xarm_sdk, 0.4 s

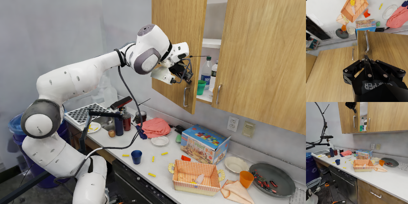R 520 41 674, 72 5 -70, -6 100 1, 0. Camera -51 -567 938, 47 78 -42, 86 -52 0
arm.set_servo_cartesian([520.2, 41.2, 673.8, 179.3, 45.8, -177.2])
arm.set_gripper_position(0)

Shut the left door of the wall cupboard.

arm.set_servo_cartesian([609.8, 52.6, 684.1, 180.6, 44.9, -172.7])
